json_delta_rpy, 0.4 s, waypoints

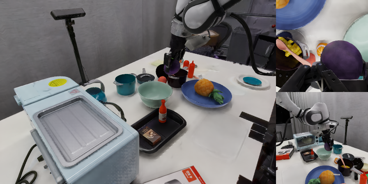R 677 -63 168, 16 -1 -99, 6 100 0, 54. Camera 312 577 498, 57 -62 -54, -74 -67 -1

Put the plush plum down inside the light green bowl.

{"arm": {"position": {"x": 7.2, "y": 95.7, "z": -63.7}, "rotation": {"roll": 0.5, "pitch": 8.2, "yaw": 2.7}, "grip": 0.16}}
